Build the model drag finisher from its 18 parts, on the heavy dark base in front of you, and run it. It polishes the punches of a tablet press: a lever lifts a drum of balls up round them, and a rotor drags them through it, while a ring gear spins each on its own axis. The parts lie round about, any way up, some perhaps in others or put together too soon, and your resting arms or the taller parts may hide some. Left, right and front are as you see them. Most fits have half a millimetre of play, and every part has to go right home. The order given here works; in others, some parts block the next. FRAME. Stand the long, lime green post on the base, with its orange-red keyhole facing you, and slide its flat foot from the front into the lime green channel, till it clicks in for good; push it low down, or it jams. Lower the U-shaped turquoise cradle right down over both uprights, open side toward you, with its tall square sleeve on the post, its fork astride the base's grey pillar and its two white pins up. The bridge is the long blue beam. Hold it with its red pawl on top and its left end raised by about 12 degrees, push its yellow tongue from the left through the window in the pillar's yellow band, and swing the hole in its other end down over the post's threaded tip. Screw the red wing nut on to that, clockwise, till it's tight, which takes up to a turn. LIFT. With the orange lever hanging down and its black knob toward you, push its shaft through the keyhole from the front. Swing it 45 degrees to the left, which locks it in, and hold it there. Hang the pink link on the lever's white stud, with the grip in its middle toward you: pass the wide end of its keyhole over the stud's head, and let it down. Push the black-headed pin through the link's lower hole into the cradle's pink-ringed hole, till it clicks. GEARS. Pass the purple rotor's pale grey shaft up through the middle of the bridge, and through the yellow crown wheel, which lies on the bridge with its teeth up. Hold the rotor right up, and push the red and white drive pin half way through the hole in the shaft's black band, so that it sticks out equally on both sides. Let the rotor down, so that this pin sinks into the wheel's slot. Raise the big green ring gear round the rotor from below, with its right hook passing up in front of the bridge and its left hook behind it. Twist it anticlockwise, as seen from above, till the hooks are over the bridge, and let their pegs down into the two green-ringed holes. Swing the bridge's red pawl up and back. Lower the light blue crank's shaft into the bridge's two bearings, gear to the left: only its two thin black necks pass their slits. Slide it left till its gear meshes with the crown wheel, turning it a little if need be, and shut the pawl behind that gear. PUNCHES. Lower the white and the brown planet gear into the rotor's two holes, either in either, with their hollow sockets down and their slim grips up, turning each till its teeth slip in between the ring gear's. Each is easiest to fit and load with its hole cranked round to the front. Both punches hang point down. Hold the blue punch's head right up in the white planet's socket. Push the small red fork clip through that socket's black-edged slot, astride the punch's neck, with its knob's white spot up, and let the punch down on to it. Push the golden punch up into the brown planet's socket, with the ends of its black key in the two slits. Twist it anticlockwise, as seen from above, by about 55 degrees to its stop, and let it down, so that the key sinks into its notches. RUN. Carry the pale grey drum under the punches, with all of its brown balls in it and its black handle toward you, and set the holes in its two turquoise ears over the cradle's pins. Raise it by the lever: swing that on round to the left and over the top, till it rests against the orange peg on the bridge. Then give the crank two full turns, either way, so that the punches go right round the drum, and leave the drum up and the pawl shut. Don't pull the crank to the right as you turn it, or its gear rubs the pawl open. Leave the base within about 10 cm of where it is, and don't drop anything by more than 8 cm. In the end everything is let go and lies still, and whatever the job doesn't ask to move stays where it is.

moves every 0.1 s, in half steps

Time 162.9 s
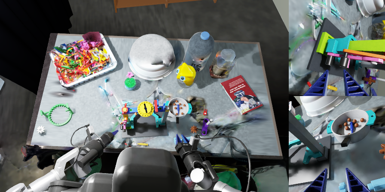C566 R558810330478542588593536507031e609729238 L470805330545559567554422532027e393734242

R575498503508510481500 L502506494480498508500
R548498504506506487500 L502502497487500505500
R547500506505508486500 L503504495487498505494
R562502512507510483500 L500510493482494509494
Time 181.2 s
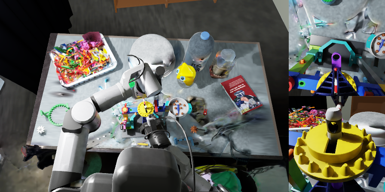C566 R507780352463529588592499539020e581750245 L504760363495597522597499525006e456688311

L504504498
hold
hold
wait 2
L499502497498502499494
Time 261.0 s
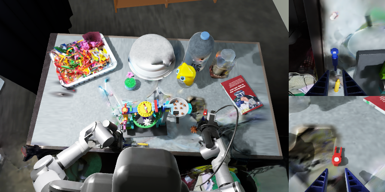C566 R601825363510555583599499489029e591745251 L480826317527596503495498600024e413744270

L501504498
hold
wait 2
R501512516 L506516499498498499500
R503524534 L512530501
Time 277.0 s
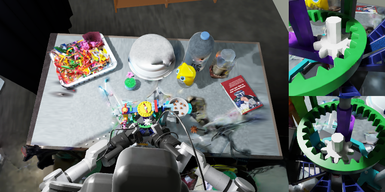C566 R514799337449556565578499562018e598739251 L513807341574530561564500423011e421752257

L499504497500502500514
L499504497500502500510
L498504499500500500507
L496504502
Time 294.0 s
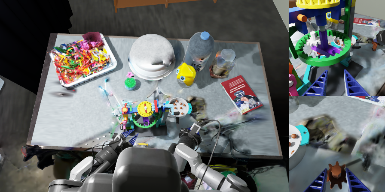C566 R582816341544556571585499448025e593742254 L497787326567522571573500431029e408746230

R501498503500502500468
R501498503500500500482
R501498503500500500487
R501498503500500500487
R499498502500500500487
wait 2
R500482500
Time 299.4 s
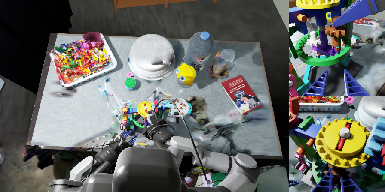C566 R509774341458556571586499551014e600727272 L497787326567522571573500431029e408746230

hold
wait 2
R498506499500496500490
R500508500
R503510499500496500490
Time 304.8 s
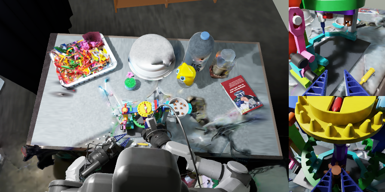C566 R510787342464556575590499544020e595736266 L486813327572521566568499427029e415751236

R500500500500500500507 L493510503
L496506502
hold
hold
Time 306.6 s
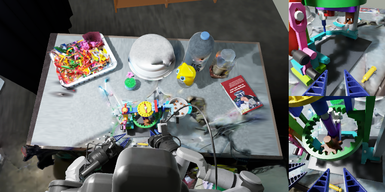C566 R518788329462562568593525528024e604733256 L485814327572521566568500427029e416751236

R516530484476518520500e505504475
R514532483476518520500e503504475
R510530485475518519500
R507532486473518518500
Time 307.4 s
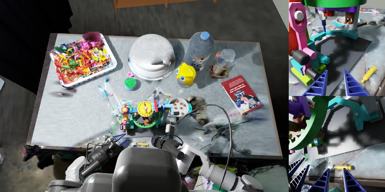C566 R519802322460575552584553488024e603734253 L485814327572521566568500427029e416751236

R492530494474520513500
R495530494475520512500
R496530495473522511500
R493528495473522511500
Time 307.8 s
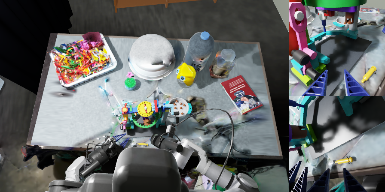C566 R518808320460581542575556465024e600737255 L485814327572521566568500427029e416751236

R493528495474522509500
R495528494474522509500
R496524495474522509500
R498524496473524508500e474520499
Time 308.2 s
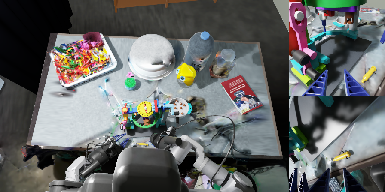C566 R516813319460586533564551443024e596740257 L485814327572521566568500427029e416751236

R495522497474526506500e471522500
R496524492474526506500
R496522495477524506500
R496520499477526506500
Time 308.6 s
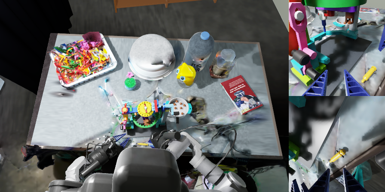C566 R515818317461589524549541423024e590743257 L485814327572521566568500427029e416751236

R491518499475528505500
R491516499476528503500
R487514501476526503500
R489514502476526503500
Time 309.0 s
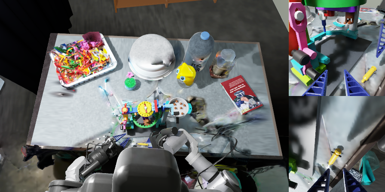C566 R513821317463592515530527409024e585746259 L485814327572521566568500427029e416751236

R487514505477528501500
R485514504478528500500
R483510507481526499500
R487508508484522499500
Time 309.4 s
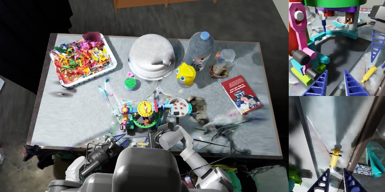C566 R509824318465593508511512401024e578748262 L485814327572521566568500427029e416751236

R488506506486518500500
R491506506488514499500e474506506
R492504504491512499500
R492504504491514499500
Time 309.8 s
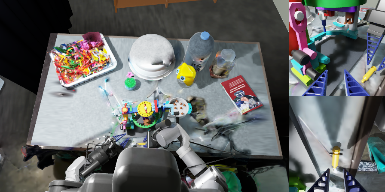C566 R507825318466594504501504400024e573749264 L485814327572521566568500427029e416751236

R492504504491512499500
R494502505493508500500
R497502505496506499500
hold
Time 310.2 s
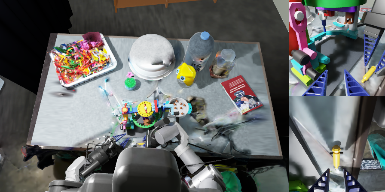C566 R506826319467594502495500400024e571749265 L485814327572521566568500427029e416751236

hold
hold
hold
R494516501
R488530499
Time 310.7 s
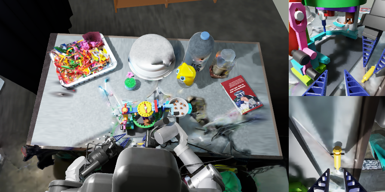C566 R505828319467594502494500400024e570749266 L485814327572521566568500427029e416751236

R487530498
R491524499
R494514501
R498508499
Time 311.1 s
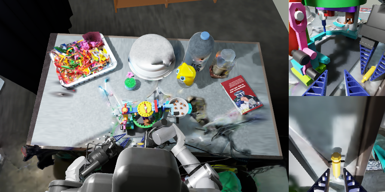C566 R504832319467594501494500400024e568749266 L485814327572521566568500427029e416751236

R497502501503500499477e512494508
R498502499502500501477e512494508
R500500500500498500489
R500500500500500500490
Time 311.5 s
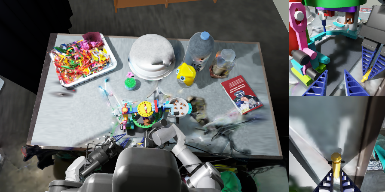C566 R504832319467594502494500400011e569748267 L485814327572521566568500427029e416751236

R500500500500500500490
hold
hold
R500474500
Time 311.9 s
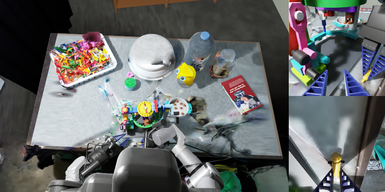C566 R504831319467594502494500400011e569748267 L485814327572521566568500427029e416751236

R500448500
R496458502
R499478502
R500492500
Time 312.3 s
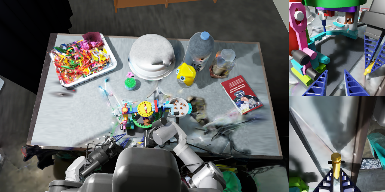C566 R504825319467594502494500400011e571748267 L485814327572521566568500427029e416751236

hold
hold
hold
R504500501511490498490
R507502500522480496490
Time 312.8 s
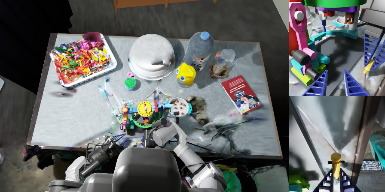C566 R504824320467594506499506400011e573748266 L485814327572521566568500427029e416751236

R509504497526476494490
R508502498527476492490
R508500498527476492490
R507500497527476492490
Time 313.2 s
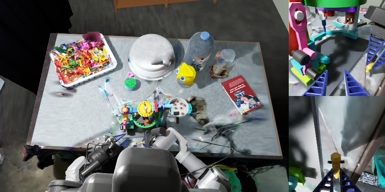C566 R507825320471594520517526405011e577748262 L485814327572521566568500427029e416751236

R507500500526476491490
R507498500526476491490
R508496503527478489490
R508496503525478488490
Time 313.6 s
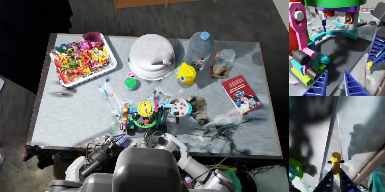C566 R509824322474590533534541416011e581748259 L485814327572521566568500427029e416751236

R507494505525478488490
R508494506526478487490
R507494505526478487490
R505494506525478485490
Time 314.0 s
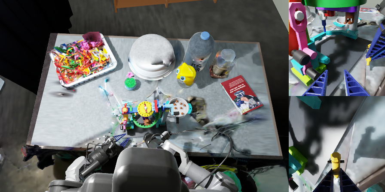C566 R510822324476585547551552432011e583748256 L485814327572521566568500427029e416751236

R505494506525478485490
R505494506526480484490e501506477
R507496505524480483490e498508474
R502496504523480484490
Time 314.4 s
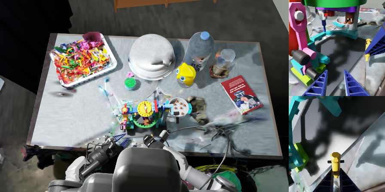C566 R512821326479578559567556451011e584748253 L485814327572521566568500427029e416751236

R502496508526482484490
R503498507525482481490
R502500504524482480490
R503498507524482480490
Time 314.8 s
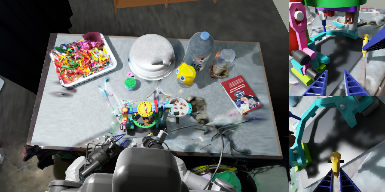C566 R513819329480568571580553471011e583749250 L485814327572521566568500427029e416751236

R503500507524484480490
R502500508524484480490
R500502507523484477490
R499500509521484476490
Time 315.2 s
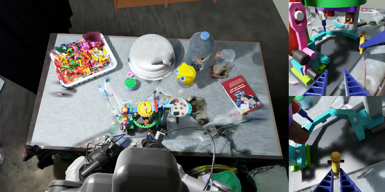C566 R513818332482557580590543490011e581750248 L485814327572521566568500427029e416751236

R495500511521486476490
R496496517523486474490e478510492
R495496518523488474490
R497498518521490473490
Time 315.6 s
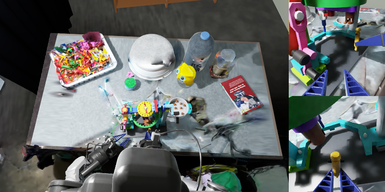C566 R512817335484546587596526504012e577752247 L485814327572521566568500427029e416751236

R496498517518490474490
R495496518516490477490
R495496514513492482490
R498498511510496485490
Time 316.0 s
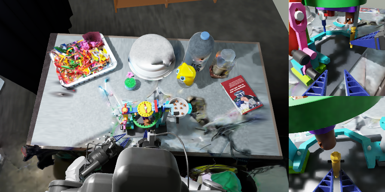C566 R512816339485539591599510512012e574753249 L485814327572521566568500427029e416751236

R496498509508496488490
R496498509508496488490
R496496512508496488490
R495498507506496492490
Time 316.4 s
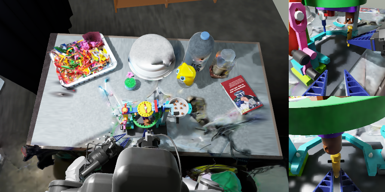C566 R511816341485535592599502515012e571753251 L485814327572521566568500427029e416751236

R497498505505498493490
R498500503502498494490
hold
hold
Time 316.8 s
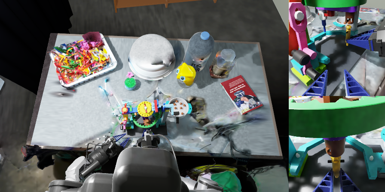C566 R511816341486535593599499516012e571753251 L485814327572521566568500427029e416751236

hold
hold
R498496499
R498492499
R500490500
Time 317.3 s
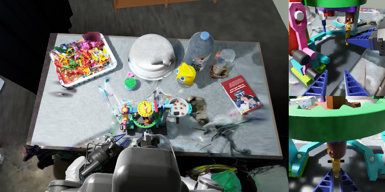C566 R510814341485535593599499516012e571753251 L485814327572521566568500427029e416751236

R501490498
R503490499
R503490499
R502488501
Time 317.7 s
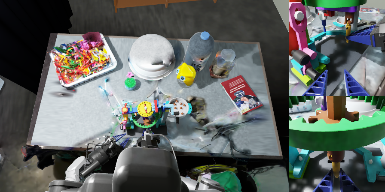C566 R510812341485535593599499516012e572753251 L485814327572521566568500427029e416751236

R502486501
R502486501
R503484502
R502484501
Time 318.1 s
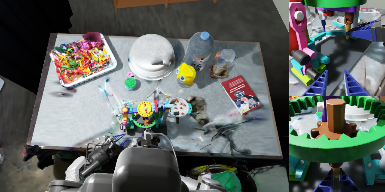C566 R510810341485535593599499516012e573752251 L485814327572521566568500427029e416751236

R503486499
R501488498
R503490499
R502494501
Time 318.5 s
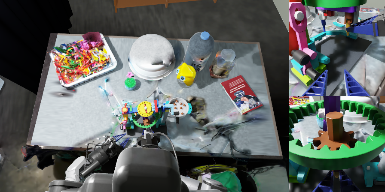C566 R510807341485535593599499516012e575752251 L485814327572521566568500427029e416751236

hold
hold
hold
R502500501500488500490
R500500500500472500490
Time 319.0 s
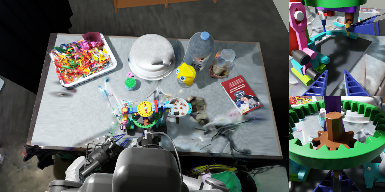C566 R510807341479535591597499523012e578751252 L485814327572521566568500427029e416751236

R500498500500464500490
R497498501500464500490
R497498501500464500490
R497498501500464500490
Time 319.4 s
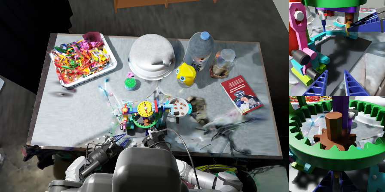C566 R510807341456535583588500547012e590744256 L485814327572521566568500427029e416751236

R500500500501464498490
R502500501501464498490
R505502503501466498490
R504500505501472498490e512490504
